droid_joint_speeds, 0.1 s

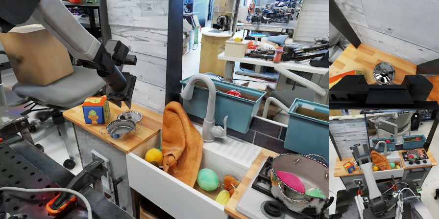R joints 14 153 105 0 -7 -8, 573 161 231, 61 29 -74, 42 -91 0, 35. Camera 117 -406 599, 68 56 -47, 64 -77 0

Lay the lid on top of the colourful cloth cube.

[0.00, 0.01, 0.02, 0.00, -0.01, 0.00, 0.53]
